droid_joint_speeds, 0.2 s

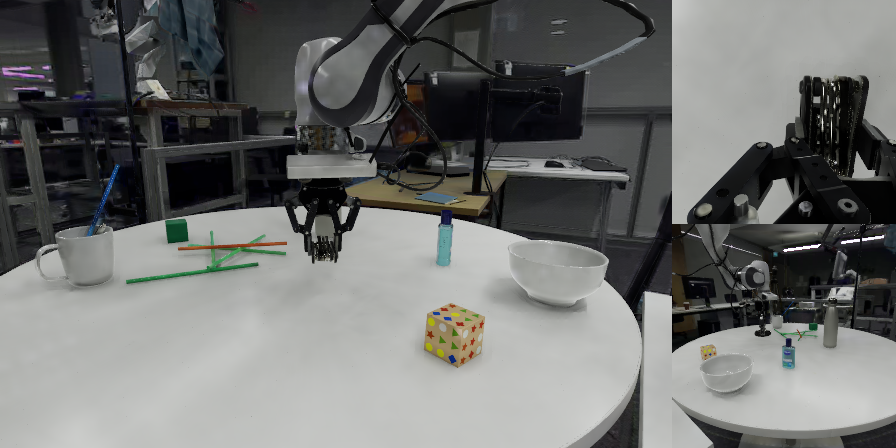R joints -5 31 10 -108 -6 139 57, 636 39 77, 0 0 -100, 75 66 -1, 43. Camera 198 598 302, 57 -78 -24, -81 -59 0

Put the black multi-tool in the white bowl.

[0.00, 0.00, 0.01, 0.00, 0.00, 0.00, 0.00, 0.97]
